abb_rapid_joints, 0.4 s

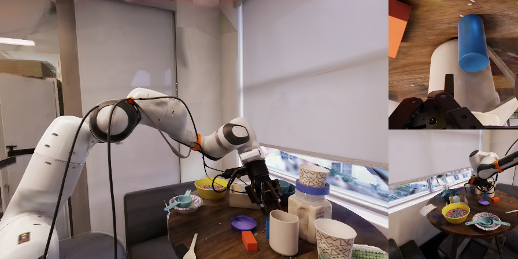R joints 16 23 -18 -90 -26 110 98, 669 -111 89, 0 -50 -86, 100 2 -1, 57. Camera 172 -554 407, 43 90 -7, 90 -44 -2
MoveAbsJ [15.6,23.3,-17.7,-89.6,-25.9,109.6,98.5], vmax, fine, tool0;
g_MoveTo 57.4;

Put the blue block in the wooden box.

MoveAbsJ [15.3,21.6,-17.5,-91.9,-24.5,110.5,98.9], vmax, fine, tool0;
g_MoveTo 58.2;
